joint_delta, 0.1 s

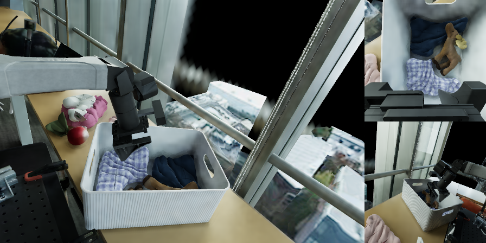R joints 6 134 134 -71 6 28, 488 56 137, 33 -6 -94, -38 -92 -7, 74. Camera 272 -377 537, 62 62 -48, 77 -59 23

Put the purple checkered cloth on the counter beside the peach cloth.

R499517505498500499500
